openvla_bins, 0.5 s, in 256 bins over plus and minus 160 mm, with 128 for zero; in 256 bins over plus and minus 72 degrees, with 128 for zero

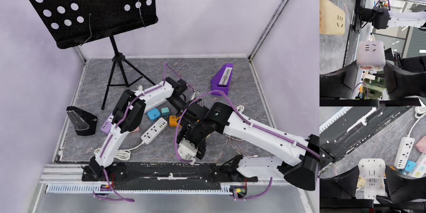R 115 162 700, -37 70 61, -82 -56 14, 65. L 146 89 758, 69 70 -16, 19 -39 -90, 57. Camera 850, -3 -49 -87

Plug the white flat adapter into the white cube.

134 117 134 129 131 133 147 128 127 128 129 128 128 125
